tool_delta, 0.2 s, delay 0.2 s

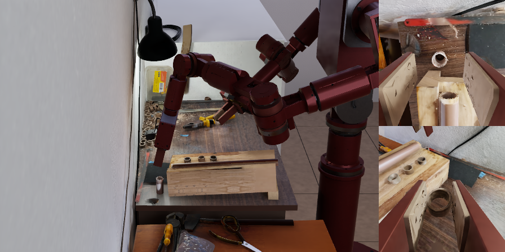R 92 733 1730, -71 52 -47, -54 3 84, 19. L -84 781 1557, -23 97 2, 7 0 100, 35. Camera 890, 0 40 92, 100 0 0

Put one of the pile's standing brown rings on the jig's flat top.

R521424524523498488486 L500500500500500500499
